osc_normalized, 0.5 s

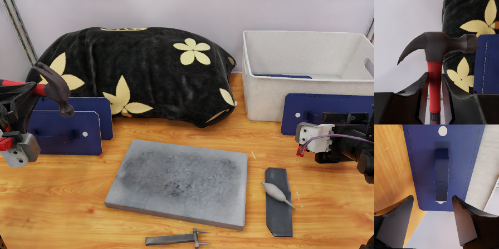R 367 -372 71, 89 15 -43, 43 -2 90, 65. L 283 298 235, 75 -66 -1, -2 -1 -100, 22. Camera -155 -23 549, 75 4 -67, 3 -100 -2

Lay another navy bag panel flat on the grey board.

[0.080, 0.010, -0.046, -0.011, 0.002, -0.003, -0.48, 0.000, 0.000, 0.000, 0.000, 0.000, 0.000, 1.00]
